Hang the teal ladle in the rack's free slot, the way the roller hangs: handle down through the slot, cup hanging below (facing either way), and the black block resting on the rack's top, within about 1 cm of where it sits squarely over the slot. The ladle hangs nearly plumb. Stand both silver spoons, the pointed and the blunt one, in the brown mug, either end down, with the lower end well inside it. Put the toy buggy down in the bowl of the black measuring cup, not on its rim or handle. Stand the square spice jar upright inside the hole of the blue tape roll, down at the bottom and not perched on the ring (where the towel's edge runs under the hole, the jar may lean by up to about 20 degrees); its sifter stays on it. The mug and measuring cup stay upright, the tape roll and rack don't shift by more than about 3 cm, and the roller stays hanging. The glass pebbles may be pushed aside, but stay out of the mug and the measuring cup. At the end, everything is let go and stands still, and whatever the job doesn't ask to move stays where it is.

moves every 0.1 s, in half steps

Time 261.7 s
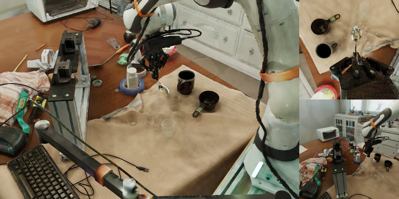C541 R508705525507598481409498458009e551572452

R536380487517474526490
R537414496523468532490
R538436503524466533490
R537448507526464534490
R533450508527464536490
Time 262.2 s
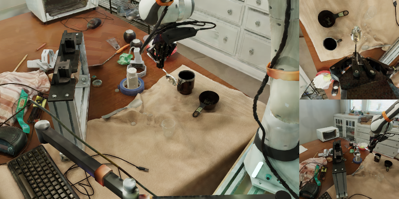C541 R513694527492600494420490440009e565561446

R526448510524464539490
R522446509526464540490
R519444512526464540490
R519444515526464540490
R519442515527464538490
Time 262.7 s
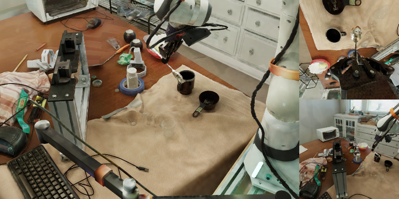C541 R517690529471596504439484422009e574556443

R519442518529464540490
R518442519530464538490
R518442522530464538490
R518448525530464538490
R518452525529462540490
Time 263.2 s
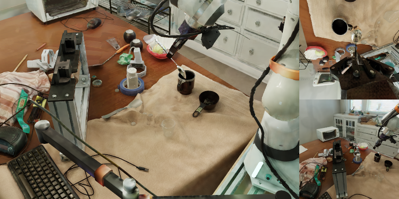C541 R521686533449586509461487409009e580555443

R520458526527462538490
R521462530526466537490
R517466532523472532490
R511474532520478526490
R506478532516482520490
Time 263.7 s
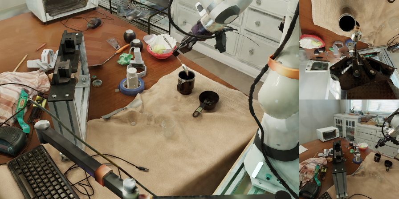C541 R527684535434574508480493402009e583555445

R502480534514484518490
R500480535514486518490
R503480538514488518490
R505482539514488518490
R503480535511492515490
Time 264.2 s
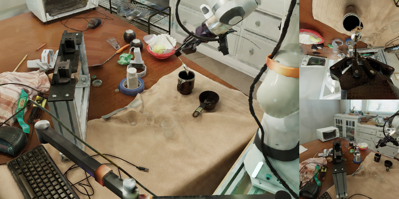C541 R528686536428569506488497401010e582557449

R499478531509494511490
R494474527506496508490
R490472526506498508490
R491472524506498508490
R493472523505498507490
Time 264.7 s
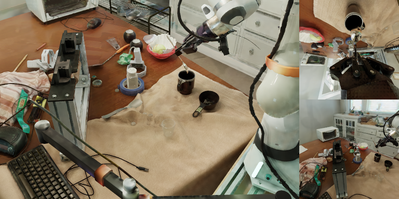C541 R528685538426567506490499400010e582557450

R495476520503498506490
R499484516
R502494507
hold
R501504496
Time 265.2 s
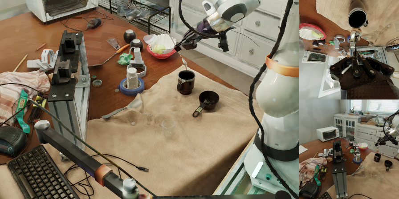C541 R528682541425565507490500400010e582557451

R500504497
hold
hold
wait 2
R500530497
R501560496
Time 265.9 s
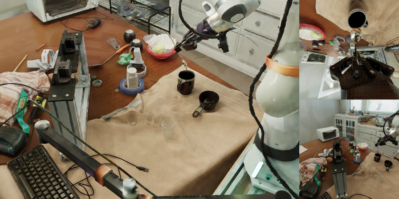C541 R528684540425566506491500400010e582558452

R500558497
R503574500
R503574506
R503572508
R502566510
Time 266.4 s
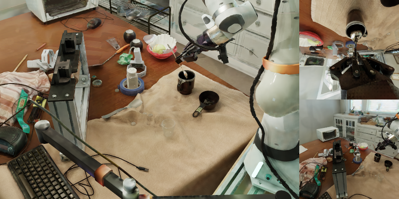C541 R529697539426567505492499400010e577563458

R500550508
R499540510
R499530510
R499526510
R499522507
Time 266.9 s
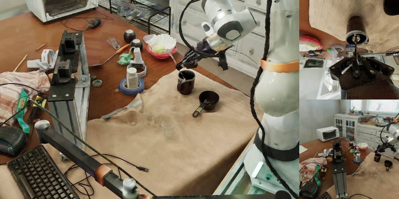C541 R530704539426567505492499400010e573567463

R499520507
R499520507
R500520506
R500518506
R497512506
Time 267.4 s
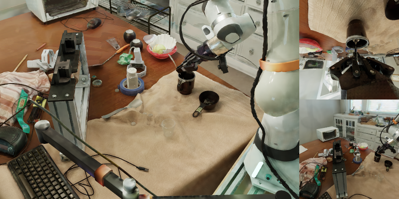C541 R531708539426567505492499400010e572569466

R497506506
R496504504
R496504504
R496504504
R499504504
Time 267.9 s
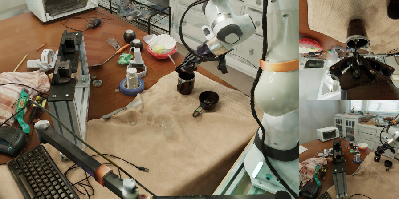C541 R530708540425566506492499400010e572569466

R501504501
R501504501
R501504499
R501504499
R501504499
R501504499
R501504499
R501504499
R501504499
R503504500
R503504500
R503502500501500499526
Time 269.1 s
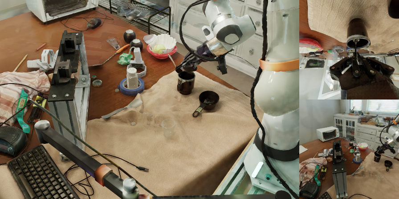C541 R530708540425565507491500400010e572569466

R503502500501500499526
R503502500501500499526
R500496500500502500517
R499490501500502503508
R497488503
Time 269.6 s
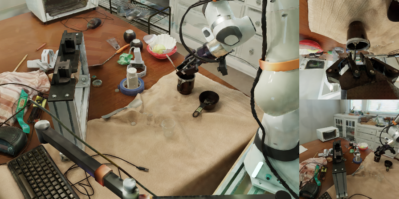C541 R531710540425566507491500400036e572569467

R517470499
R537454496
R544432473503494494500
R546418444502486489500
R523416415503480481500
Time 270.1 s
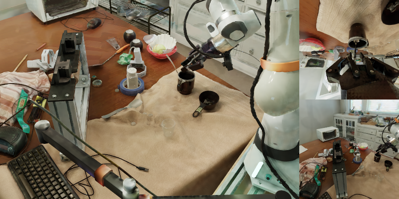C541 R536704539428569507494503400036e576565462

R501420398505476477500
R487434396505476477500
R475444394503476476500
R471450392503474473500
R477460406503478476500
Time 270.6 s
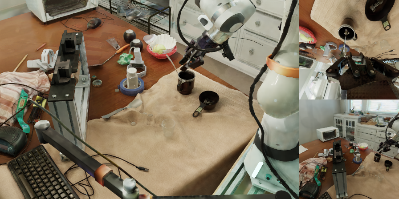C541 R532694525439579500511508401036e582556447

R465466411505478474500
R457472414506476473500
R460478425505480477500
R449488432505480477500
R444496440506480476500
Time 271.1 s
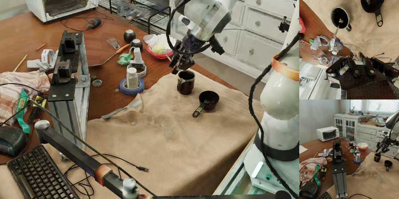C541 R522690514451587496526510404036e585553438

R441504446505480474500
R433510452506478473500
R426512457506478473500
R423516465506480473500
R418522471507480471500
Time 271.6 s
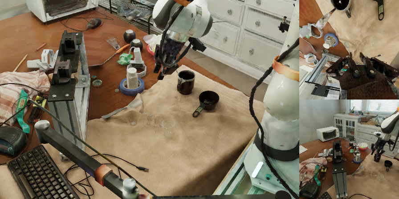C541 R507690505466594494542510410036e580553436

R417526475507480471500
R415528477507480471500
R416530480507480471495
R416532480507480471495
R416534480506480470500
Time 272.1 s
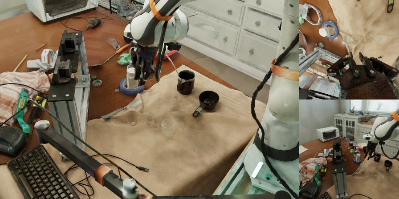C541 R490693499480598497556509418030e570556438

R444528487502488474500
R449538494502490477500
R450550498503488476500
R448556498503488476500
R456550498502490477500
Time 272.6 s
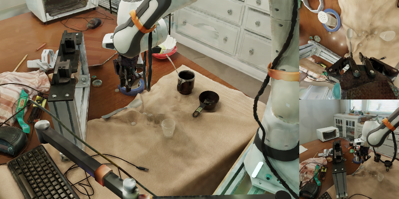C541 R478699496489599499565506424030e559562440

R465552503502494480500
R476548508501496482500
R485546511501498484500
R489540512501498484500
R492534509501500487500
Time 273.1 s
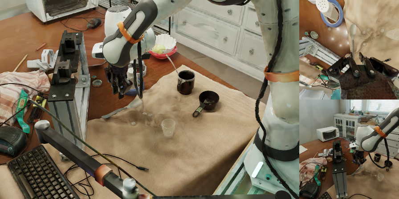C541 R472707496494600499567504426030e550568442

R495528506501500487500
R497524506501500487500
R499522504501500487500
R502522504501500487500
R502522504501500487500
